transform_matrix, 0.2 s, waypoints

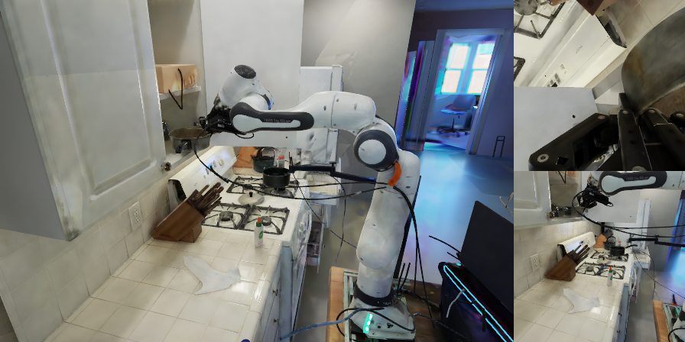R 669 -163 528, 58 -37 -72, 73 64 26, 6. Camera 174 876 816, 25 -90 -37, -96 -27 0
matrix: -0.366 0.726 0.582 0.669 0.674 0.638 -0.372 -0.163 -0.642 0.256 -0.723 0.528; gripper: 0.006

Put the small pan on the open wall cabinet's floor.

matrix: -0.326 0.747 0.580 0.735 0.692 0.606 -0.392 -0.178 -0.644 0.274 -0.714 0.533; gripper: 0.000
